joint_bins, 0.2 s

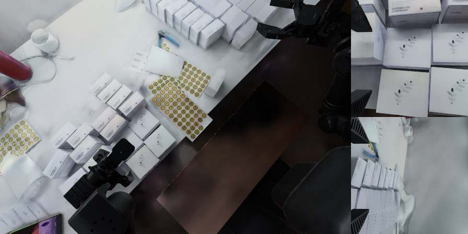R joints 5 -11 -35 -150 -8 67 42, 479 -345 240, 93 25 -27, 26 -97 2, 108. L joints -46 71 -44 -109 -16 37 -85, 467 383 92, 19 1 -98, -98 -5 -19, 97. Camera 341 207 763, 15 -15 -98, -70 -71 0

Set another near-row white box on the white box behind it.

128 128 128 128 128 128 128 255 159 153 138 79 146 152 170 246
